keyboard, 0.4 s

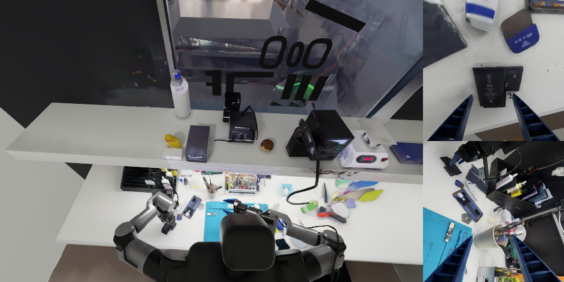R 88 1076 381, -80 42 43, -4 -75 66, 60. L -286 1265 325, -7 98 -16, 89 0 -45, 57. Camera 1303, 0 77 64, 100 -1 0

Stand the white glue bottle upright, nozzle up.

L> w6 e1 x1
